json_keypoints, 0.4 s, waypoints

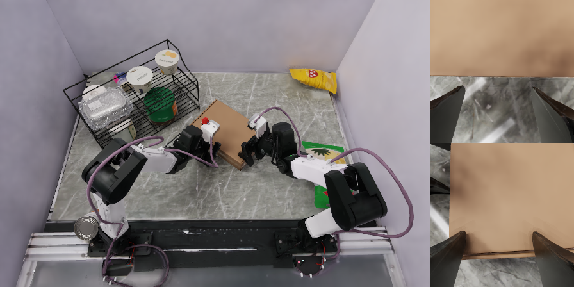R 333 -131 80, 60 64 -48, 73 -69 0, 86. L 349 22 33, 63 -50 -59, -62 -78 0, 85. Camera -181 21 963, 51 -3 -86, -2 -100 2
{"right": {"points": [260.5, -207.0, 137.9, 294.4, -94.4, 79.9, 371.2, -166.8, 80.2]}, "left": {"points": [273.3, 82.7, 103.4, 316.1, -18.9, 32.5, 381.9, 63.4, 32.6]}}

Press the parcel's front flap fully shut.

{"right": {"points": [189.9, -237.8, 203.5, 228.8, -134.8, 132.1, 295.7, -217.2, 128.6]}, "left": {"points": [218.6, 124.6, 159.0, 257.5, 25.0, 82.9, 324.2, 107.6, 83.0]}}
